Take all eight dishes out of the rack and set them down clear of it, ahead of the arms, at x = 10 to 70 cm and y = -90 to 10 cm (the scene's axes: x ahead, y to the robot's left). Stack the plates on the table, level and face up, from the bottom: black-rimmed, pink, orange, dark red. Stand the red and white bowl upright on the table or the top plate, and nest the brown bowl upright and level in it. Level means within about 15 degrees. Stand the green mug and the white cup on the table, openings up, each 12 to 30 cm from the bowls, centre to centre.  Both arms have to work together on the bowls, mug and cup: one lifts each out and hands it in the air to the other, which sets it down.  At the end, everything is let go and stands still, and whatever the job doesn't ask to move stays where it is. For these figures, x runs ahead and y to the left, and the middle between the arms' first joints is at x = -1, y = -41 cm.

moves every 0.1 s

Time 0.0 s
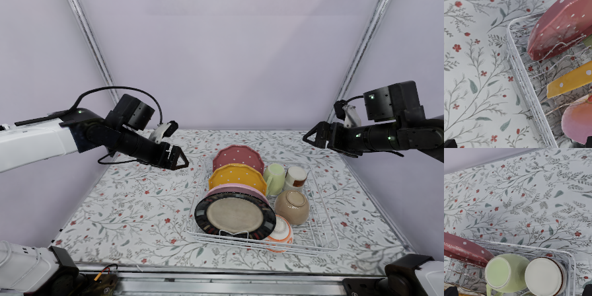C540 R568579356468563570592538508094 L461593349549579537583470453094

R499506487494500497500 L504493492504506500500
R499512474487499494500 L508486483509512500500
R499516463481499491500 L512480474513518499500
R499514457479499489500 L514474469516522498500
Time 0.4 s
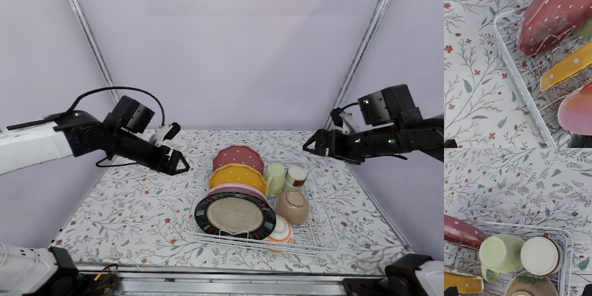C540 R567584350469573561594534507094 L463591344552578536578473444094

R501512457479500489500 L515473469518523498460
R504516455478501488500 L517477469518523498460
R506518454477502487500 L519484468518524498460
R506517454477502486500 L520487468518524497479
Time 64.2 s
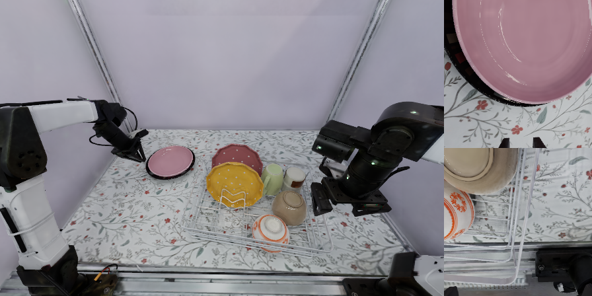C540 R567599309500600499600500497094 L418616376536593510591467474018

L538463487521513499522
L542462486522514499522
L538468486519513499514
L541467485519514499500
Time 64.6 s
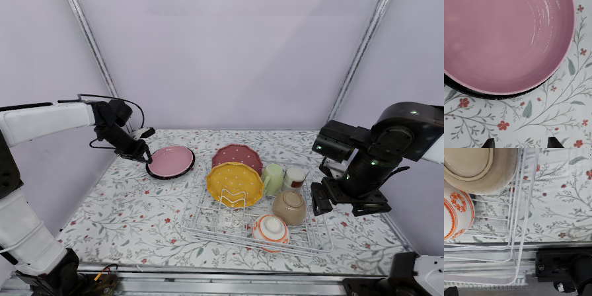C540 R567599309500600499600500497094 L426610369532593519588478458039

L541468485520514500500
L537472486517512499500
L541470484518513499500
L542469485519514499500
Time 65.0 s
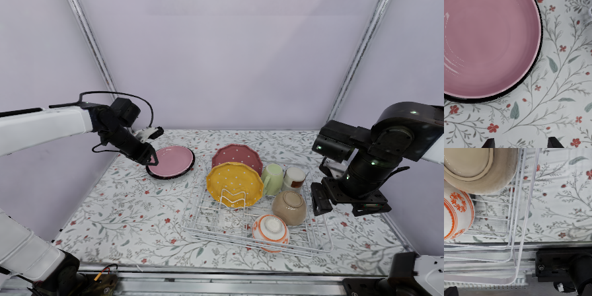C540 R567599309500600499600500497094 L435606363529592528583491446039

L539473486516512499500
L543472484517514499500
L544472484518514499500
L539476485516512498500
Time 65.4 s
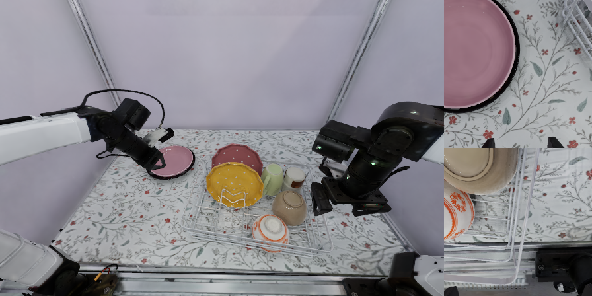C540 R567599309500600499600500497094 L444603358526589536576504435039

L543474484516513498500
L544473485517513498500
L540475488516511498500
L544476485516513499500
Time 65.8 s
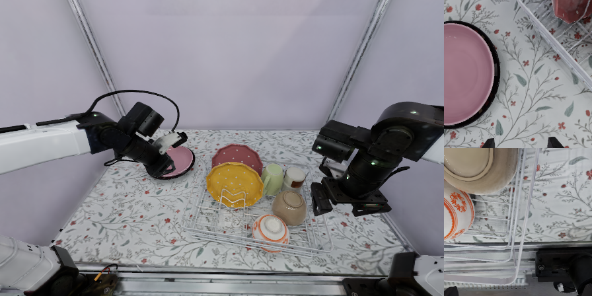C540 R567599309500600499600500497094 L454600352526586544566518427039

L545474486517513499500
L541475488515512498500
L545475487516513498500
L547475488516513498500
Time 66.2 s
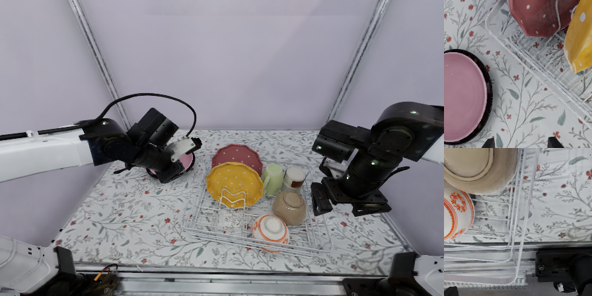C540 R567599309500600499600500497094 L464597348526581552555532423039

L543477490515512498500
L549478490515513498500
L550478493515513499500
L549476494514512498500
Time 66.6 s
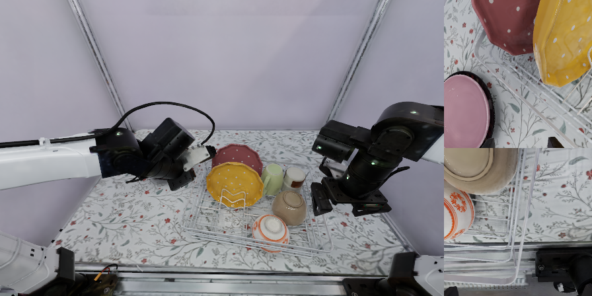C540 R567599309500600499600500497094 L474597344526577559543546422039

L548474495513512496500
L543473497512511494500
L539473499511510493500
L537475498509509493500
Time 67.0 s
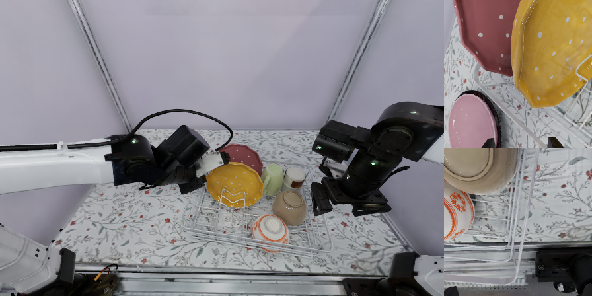C540 R567599309500600499600500497094 L481597343528572564533555424039

L535475497507508493500
L532475497506507492500
L530476497505507492500
L528477496504507491500
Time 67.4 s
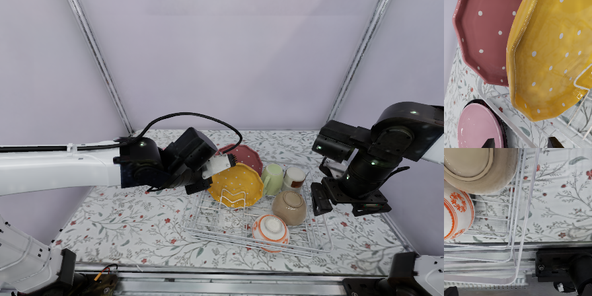C540 R567599309500600499600500497094 L485596344528569566529560425039

L529478496504507492500
L530478496504507491500
L528478496503506491500
L525479496502505491500
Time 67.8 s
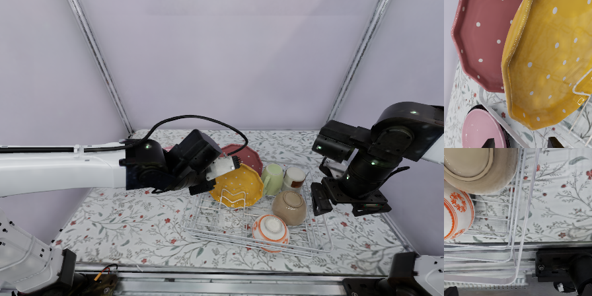C540 R567599309500600499600500497094 L488596344529568567526562426039

L522478496501505490500
L521478496501505490500
L520479495501505490500
L520479495501504490500
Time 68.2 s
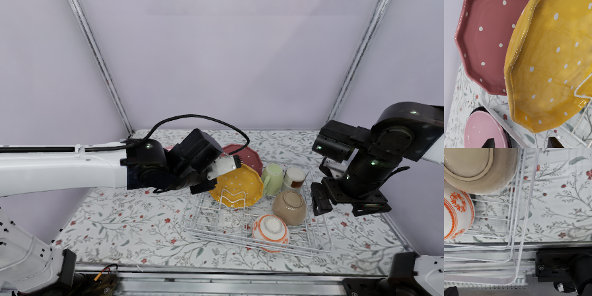C540 R567599309500600499600500497094 L489594344530567568526563427039

L518481495500504490500
L513487495499503493500
L507494497498502495500
L503498497498501498500
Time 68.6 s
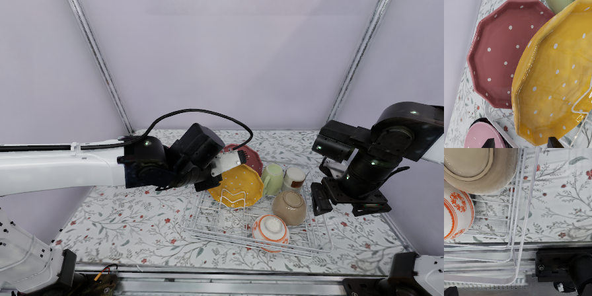C540 R567599309500600499600500497094 L493591343536564568528562426039

L501499498
hold
hold
L498501500
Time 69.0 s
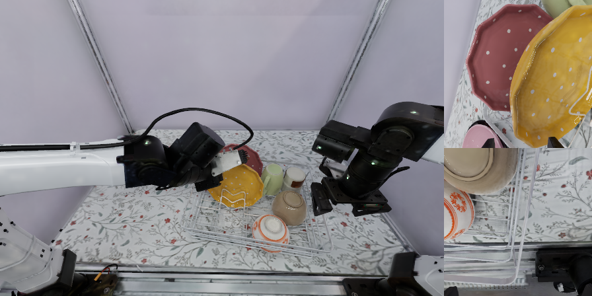C540 R567599309500600499600500497094 L494590343538564567528561426039

L498501500
L498501500
L498501500
L498501500
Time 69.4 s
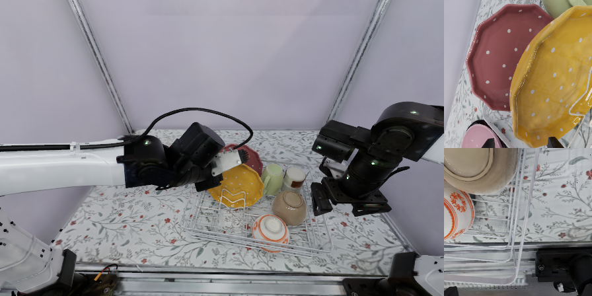C540 R567599309500600499600500497094 L494590343538564567528561426039

L498501500
hold
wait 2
L501506509
L504511516
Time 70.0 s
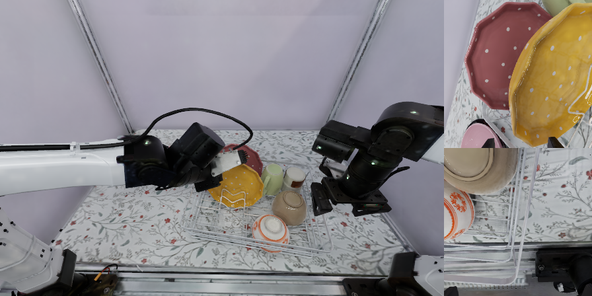C540 R567599309500600499600500497094 L493591343537565567528560426039

L506515520
L508518522499501500500
L508518521
L508514516
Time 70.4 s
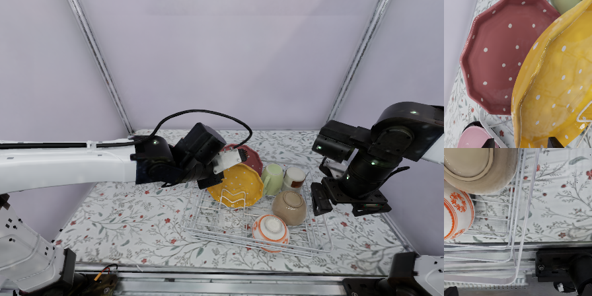C540 R567599309500600499600500497094 L494595347536566566530559425039

L508510513501503500500
L508508512501503500500
L507509513
L506511514
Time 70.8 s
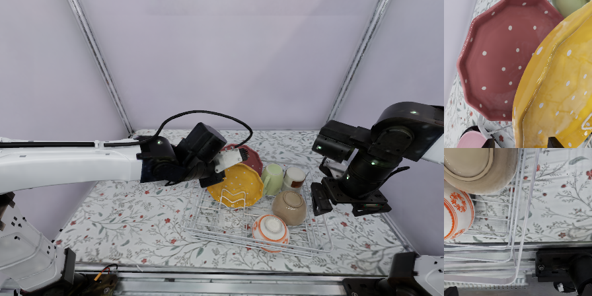C540 R567599309500600499600500497094 L495596349537566566529559425039

L507511514
L506508511
L506505509
L505503507
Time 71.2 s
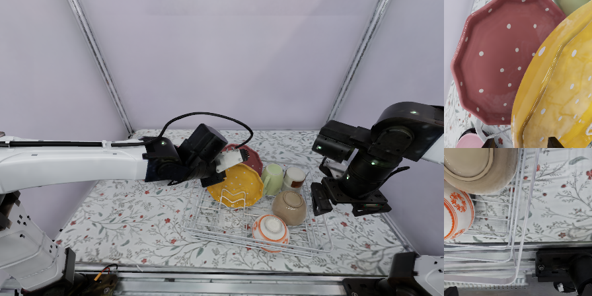C540 R567599309500600499600500497094 L496598351537566565529559424039

L505503507
L504503507
L504504506
L503504506
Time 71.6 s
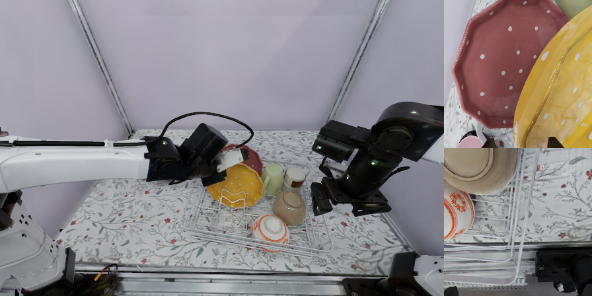C540 R567599309500600499600500497094 L496598352538566565528559424039

L502502503
hold
hold
hold
